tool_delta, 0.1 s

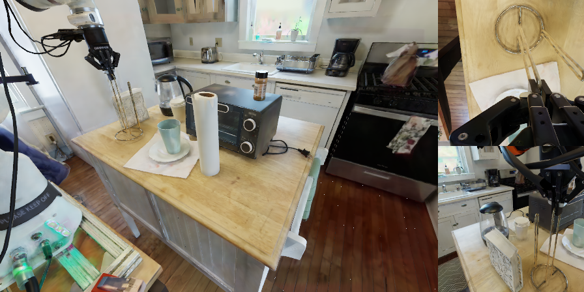R -443 163 755, 12 99 -10, 52 3 86, 6. Camera 448, -1 56 83, 100 2 0

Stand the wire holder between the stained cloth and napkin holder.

R500507516497498504494
